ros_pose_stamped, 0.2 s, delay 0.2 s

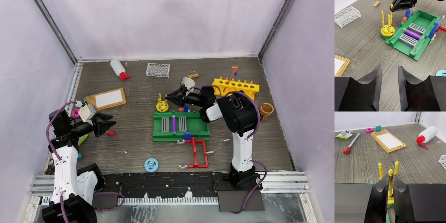R 376 -10 138, 27 96 7, 96 -27 1, 6. L 224 226 203, 57 -80 -18, -81 -58 0, 26. Camera -171 -29 950, 50 2 -87, -1 -100 -3
right_pose: {position: {x: 0.3756, y: -0.0101, z: 0.1381}, orientation: {x: -0.542, y: -0.417, z: -0.584, w: 0.437}}
right_gripper: {position: 0.0064}
left_pose: {position: {x: 0.2244, y: 0.2258, z: 0.2027}, orientation: {x: 0.683, y: -0.353, z: 0.569, w: 0.292}}
left_gripper: {position: 0.0263}

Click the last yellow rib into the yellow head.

right_pose: {position: {x: 0.3761, y: -0.0101, z: 0.1309}, orientation: {x: -0.548, y: -0.417, z: -0.578, w: 0.437}}
right_gripper: {position: 0.0000}
left_pose: {position: {x: 0.2244, y: 0.2258, z: 0.2028}, orientation: {x: 0.683, y: -0.354, z: 0.569, w: 0.292}}
left_gripper: {position: 0.0270}
